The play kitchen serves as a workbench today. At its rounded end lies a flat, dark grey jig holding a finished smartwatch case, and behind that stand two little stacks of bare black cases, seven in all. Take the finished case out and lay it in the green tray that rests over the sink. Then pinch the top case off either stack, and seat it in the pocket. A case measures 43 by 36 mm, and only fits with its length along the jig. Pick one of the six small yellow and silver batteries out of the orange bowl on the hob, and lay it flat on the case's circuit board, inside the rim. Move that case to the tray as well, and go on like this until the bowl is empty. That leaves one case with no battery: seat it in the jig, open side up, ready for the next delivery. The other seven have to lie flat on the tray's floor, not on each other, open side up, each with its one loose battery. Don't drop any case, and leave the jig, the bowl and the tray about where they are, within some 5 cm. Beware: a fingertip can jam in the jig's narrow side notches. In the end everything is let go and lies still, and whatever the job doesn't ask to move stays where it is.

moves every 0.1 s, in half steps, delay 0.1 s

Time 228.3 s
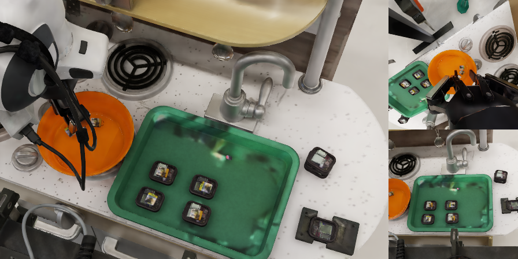C561 R451721376501600500437501578041e435565308

R500500504
R499498503
hold
hold
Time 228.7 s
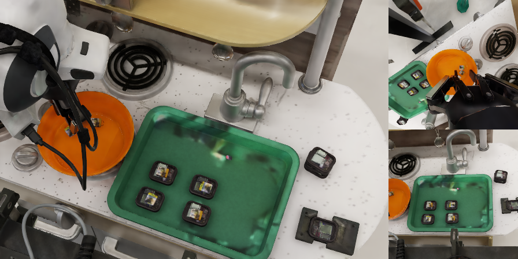C561 R451722377501600500438500578041e435566308

hold
hold
hold
hold
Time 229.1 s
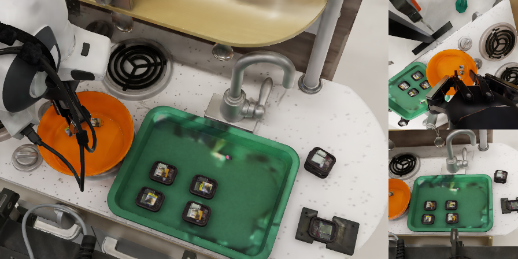C561 R451722377500600500439500579041e435566308

hold
hold
hold
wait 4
R500514504500498500487
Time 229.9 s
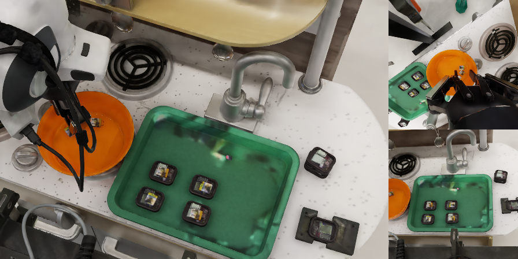C561 R451722377500600500439500579041e435566308

R502530510500500500487
R501538513500500500490
R501544513
R501542508
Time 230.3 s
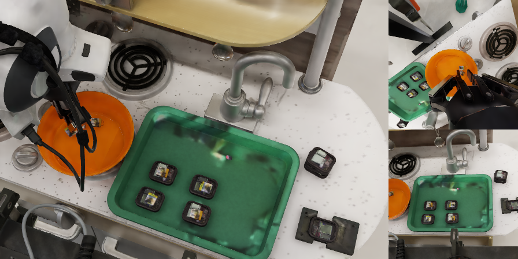C561 R451724377500600499439501579028e435568309

R500538506
R500530504
R500526504
R498524501
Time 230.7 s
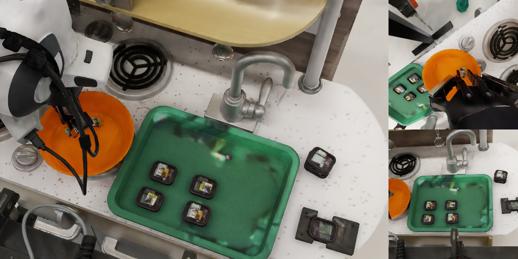C561 R451728377500600498439502579028e434571311

R499524496
R497520497
R498516501
R500512504
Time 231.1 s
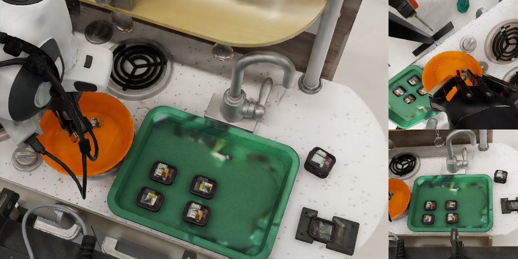C561 R450730376500600497439502579028e434572311

R501510504
R501510504
R501510502
R502508499
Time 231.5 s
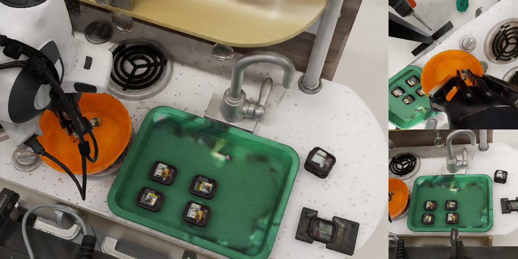C561 R450730376500600499439501580028e435573311

R501506497
hold
hold
hold
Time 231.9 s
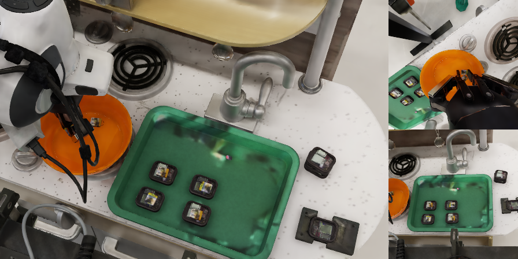C561 R450731376500600500439500579028e435573312

R500500496500500500480
R500500496500500500480
R500500494500500500482
R501500491497500499491
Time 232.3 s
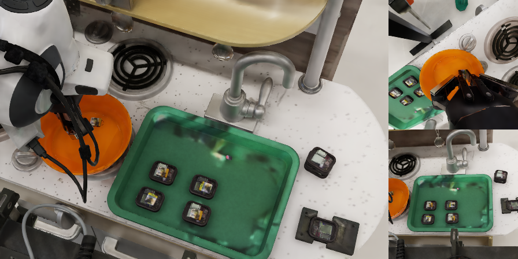C561 R450731377500600501439499579017e435573312

R500500494497500499491
R500500494497500499491
R500500494
R502500493
R500500494
R500500494
R498494490
R498488488
R497478486
R498466488
R499448492
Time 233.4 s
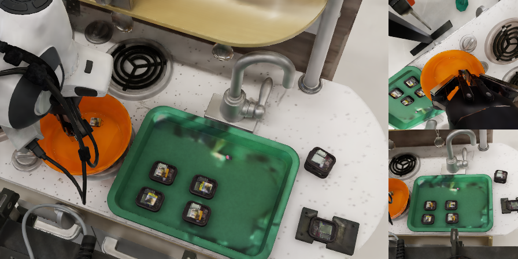C561 R450730375500600500439500579017e435572311

R501432497
R521402494500498500490
R538380488
R580394467500490500490
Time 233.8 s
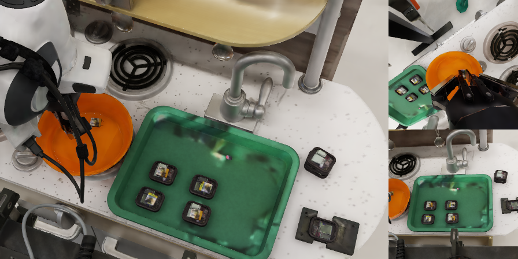C561 R452724375500600500439500579017e437567309

R614416450498484501490
R650450432498474501490
R673476425498468501490
R679490425498462501490
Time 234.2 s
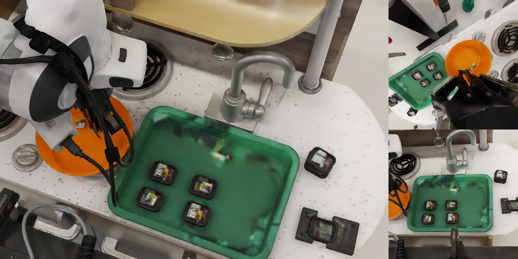C561 R471716366500600499432501573017e446560304

R676494433502460499490
R670496441504458500490
R668498446504458500490
R671500449504456500490
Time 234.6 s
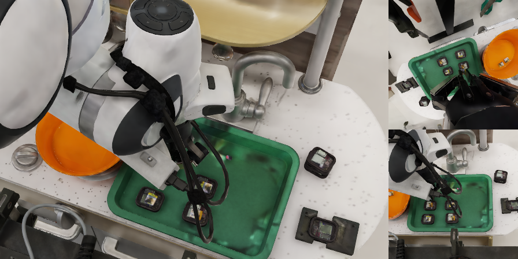C561 R498718353499600497420501559017e462560299

R675504454506458498490
R680508457506458498490
R682514460504458499490
R682518460504466499490
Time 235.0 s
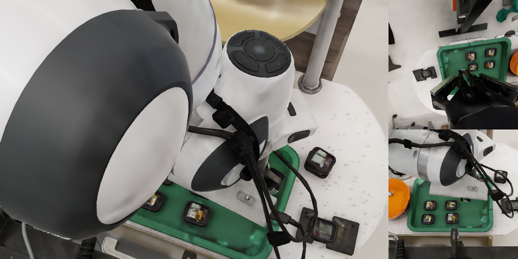C561 R524719341500600499409500542017e478562293

R680520461502472499490
R655536473502482499490
R630552482502488499490
R586558501502492499490
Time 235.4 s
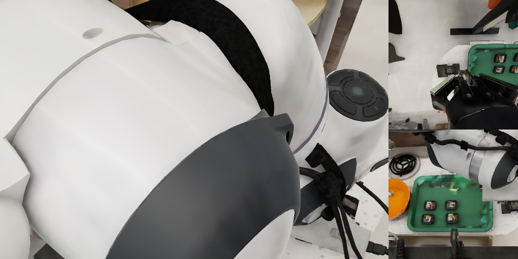C561 R547723331500600499406500534017e490568287

R553556514500494500490
R530542523
R523524526
R522510524
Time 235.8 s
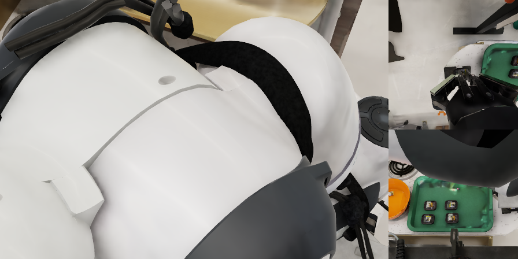C561 R550731331499600499405499533017e495576287

R525502520
R524498517
R523498515
R520496514
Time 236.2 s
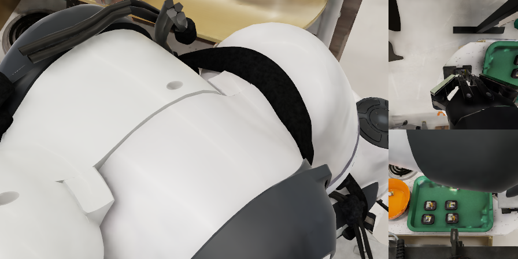C561 R551732332499600500405499532017e495578287

R520496514
R520496514
R520494514
R517496511
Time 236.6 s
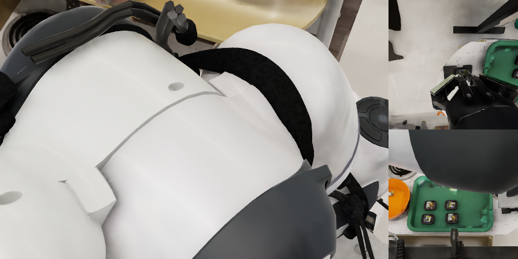C561 R552732332499600500405499531017e495578287

R513498506
R507500502
hold
hold
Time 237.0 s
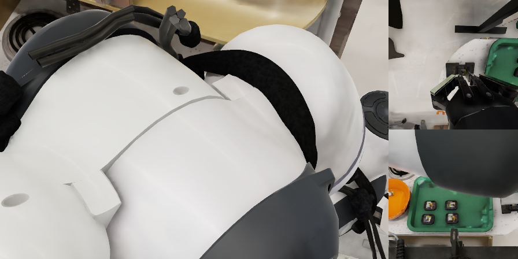C561 R554732333500600499405500530017e496579287

hold
R496500501
hold
hold
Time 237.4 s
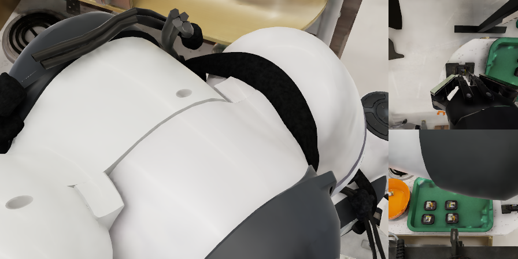C561 R553732333499600500405500531017e496579287

hold
hold
R499500498500500500537
R499502498500500500537
R499508498500500500536
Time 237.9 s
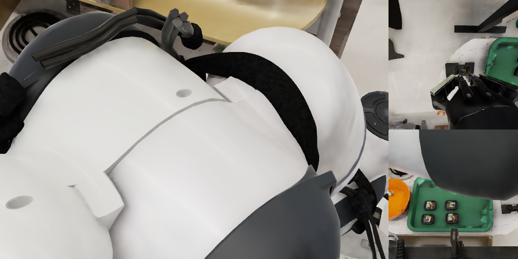C561 R553732333499600500405500531026e496579287

R500514500500500500528
R500516500500500500519
R502516499501500497510
R503514501
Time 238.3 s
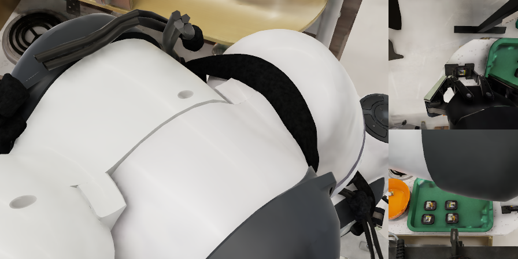C561 R552734333499600499405499531054e496580287

R505512502
R506508504
R508506505
R509504507
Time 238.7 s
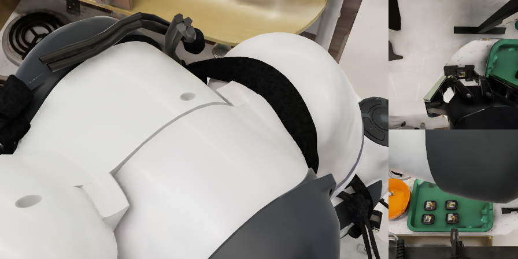C561 R552735332498600499405499531054e496580287

R509504507
R509504507
R506504504
R503502503
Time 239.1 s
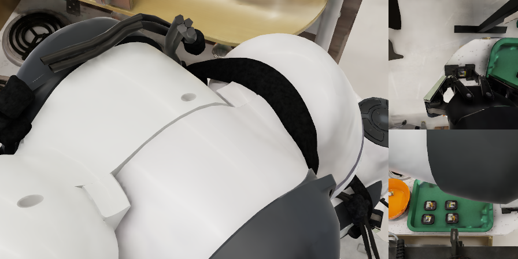C561 R553735333500600500405500531054e497581287

hold
hold
hold
hold
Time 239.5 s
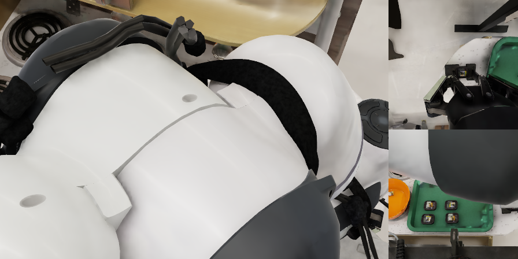C561 R553735333500600500405500531054e497581288

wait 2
R497500499498500501495
R497498499498500501495
R497498497498500501492
R498500494
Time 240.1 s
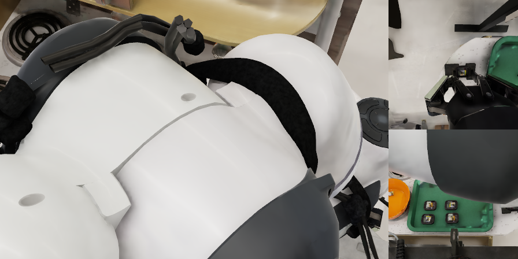C561 R553735334500600500405500531048e496581288

R498498494498500501486
R498500494498500501490
R491492488498500501491
R487486483498500501493
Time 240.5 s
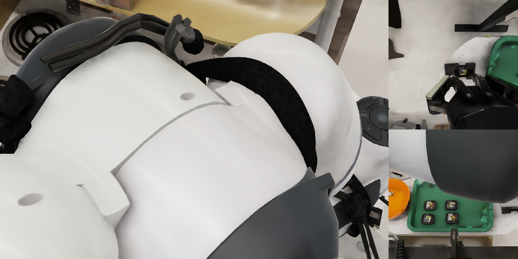C561 R553735334500600500405500531042e496581288

R487474483498500501493
R487464483498500501493
R484450487
R483438489
R463426510
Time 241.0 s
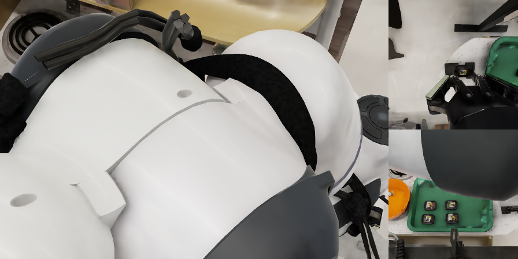C561 R553732334501600501405501531042e495578288

R444420528499502503490
R409434559497504503490
R383450581497508503490
R374474589495508504490
